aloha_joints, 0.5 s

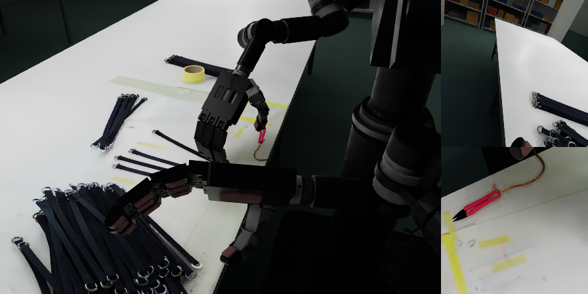R joints 139 -83 -145 -63 69 50 -38, 370 -93 79, -64 43 -64, 72 5 -69, 104, tips -36 85 166, 35 195 215, 32 218 187, 29 241 160. L joints 95 61 138 119 76 -68 147, 282 479 209, 57 -2 -82, -53 -77 -35, 122, tips -34 -91 164, 69 -223 214, 66 -250 188, 62 -267 155. Camera 134 862 704, 26 -78 -57, -95 -32 0
[1.651, 1.070, 2.411, 2.083, 1.335, -1.192, 2.569, 1.00, -0.034, -0.091, 0.164, 0.069, -0.223, 0.214, 0.066, -0.250, 0.188, 0.062, -0.267, 0.155, 2.422, -1.442, -2.526, -1.102, 1.203, 0.879, -0.667, 0.89, -0.036, 0.085, 0.166, 0.035, 0.195, 0.215, 0.032, 0.218, 0.187, 0.029, 0.241, 0.160]

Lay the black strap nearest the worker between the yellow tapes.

[1.651, 1.070, 2.411, 2.083, 1.335, -1.192, 2.569, 1.00, -0.034, -0.091, 0.164, 0.069, -0.223, 0.214, 0.065, -0.250, 0.188, 0.061, -0.267, 0.155, 2.486, -1.490, -2.525, -0.916, 1.394, 0.943, -0.953, 0.89, -0.036, 0.085, 0.166, 0.035, 0.195, 0.215, 0.032, 0.218, 0.187, 0.029, 0.241, 0.160]
